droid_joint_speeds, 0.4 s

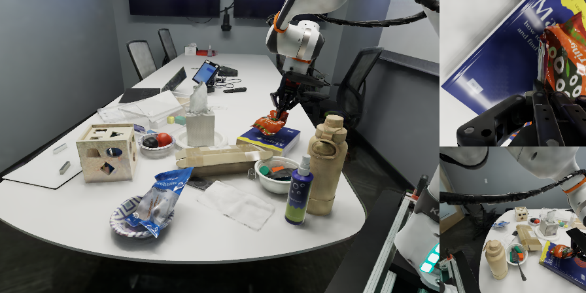R joints -3 39 -36 -100 43 123 -27, 562 -322 125, 9 20 -97, 55 81 22, 4. Camera 71 567 467, 60 -66 -44, -73 -68 3

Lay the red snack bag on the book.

[-0.01, 0.02, 0.01, 0.01, 0.02, 0.00, -0.03, 1.00]
